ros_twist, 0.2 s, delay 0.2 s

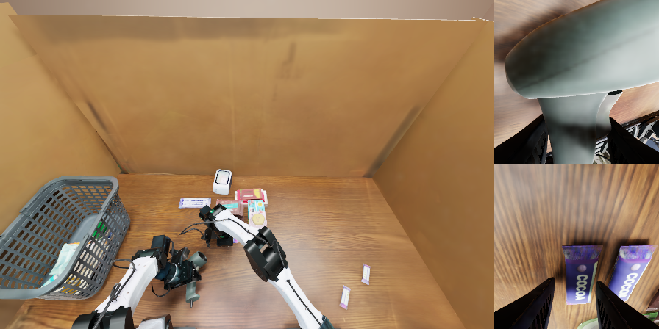R 349 63 20, 10 -19 -98, 99 1 10, 38. L 173 187 75, 4 -49 -87, 25 -84 49, 49. Camera -45 -14 913, 71 0 -71, 1 -100 1

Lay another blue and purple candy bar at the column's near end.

right_twist: {linear: {x: -0.074, y: -0.120, z: 0.133}, angular: {x: 0.24, y: -0.09, z: -0.52}}
right_gripper: {position: 0.040}
left_twist: {linear: {x: 0.011, y: -0.025, z: 0.056}, angular: {x: 0.07, y: -0.10, z: -0.23}}
left_gripper: {position: 0.043}
